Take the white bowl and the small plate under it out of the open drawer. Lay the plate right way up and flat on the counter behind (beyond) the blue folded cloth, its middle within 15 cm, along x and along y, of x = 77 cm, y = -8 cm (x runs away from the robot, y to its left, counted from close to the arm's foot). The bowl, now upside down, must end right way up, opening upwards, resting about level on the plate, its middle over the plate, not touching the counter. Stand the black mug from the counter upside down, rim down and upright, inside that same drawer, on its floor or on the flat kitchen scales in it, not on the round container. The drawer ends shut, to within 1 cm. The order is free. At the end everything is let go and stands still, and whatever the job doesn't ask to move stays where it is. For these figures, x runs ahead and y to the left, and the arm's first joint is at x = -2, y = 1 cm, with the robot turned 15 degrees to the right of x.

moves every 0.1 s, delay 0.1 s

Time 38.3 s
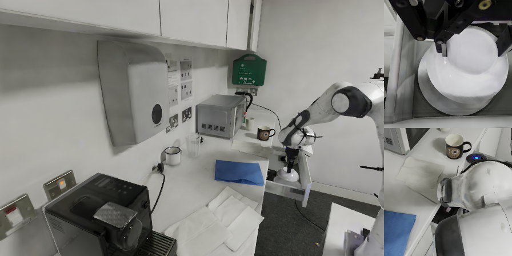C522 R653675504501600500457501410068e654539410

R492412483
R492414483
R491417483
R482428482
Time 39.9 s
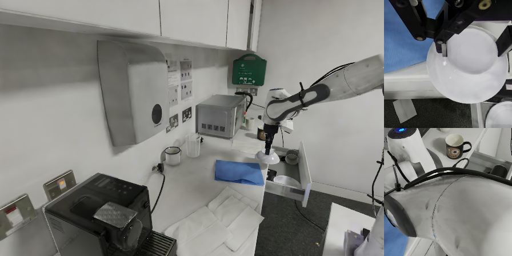C522 R602631476501600499457500410068e658525379

R463499413
R464500413
R464500415
R465502419502499502490
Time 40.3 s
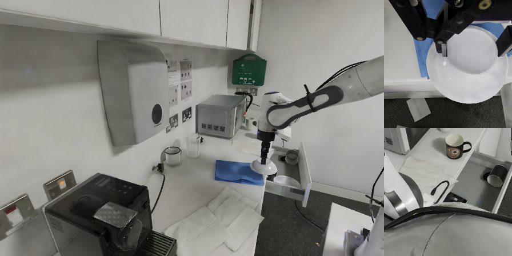C522 R589631452502600498457499410068e662523370

R465504422502499502490
R470511432502500503490
R473516441501500503490
R479523453500501503490
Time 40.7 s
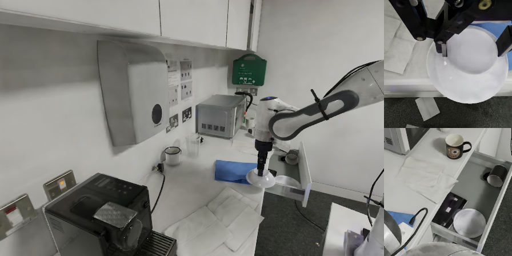C522 R578633431503600499458501409068e664522364

R483528461500501503490
R488527475500501503490
R492525484499501503490
R495517491499501503490
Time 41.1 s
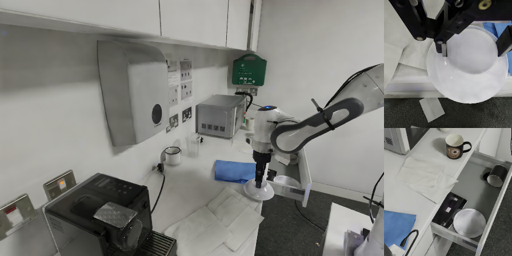C522 R574640421503600500458502409068e663522363

R496510494499501503490
R496503495499501503517
R497499494499500503517
R497499494499500503517
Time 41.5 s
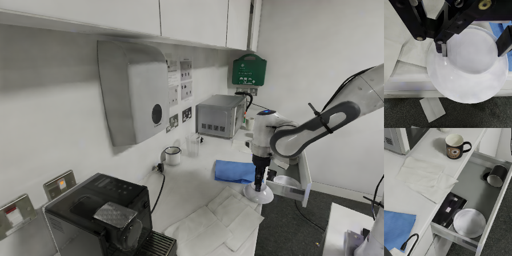C522 R573643420503600500458501409070e661522364

R497499494499500503512
R497499494499500503500
R497499494499500503500
R497499494499500503500
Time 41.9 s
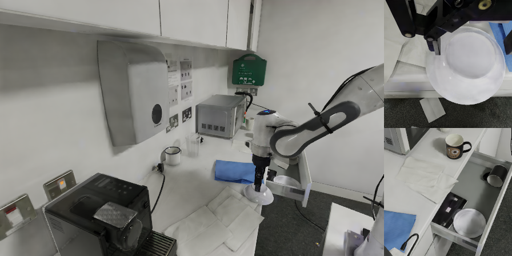C522 R573643420503600500458501409085e661522364

R498499494
R500500495
R502501497
R503502498
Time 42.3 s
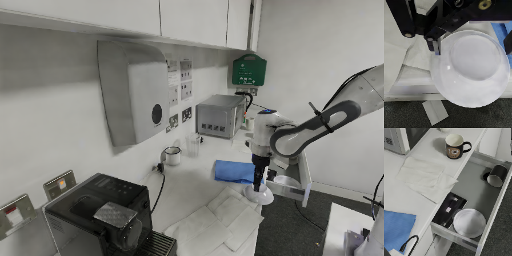C522 R572642419501600499457500410085e661522364

R503501500
R502501501
hold
hold
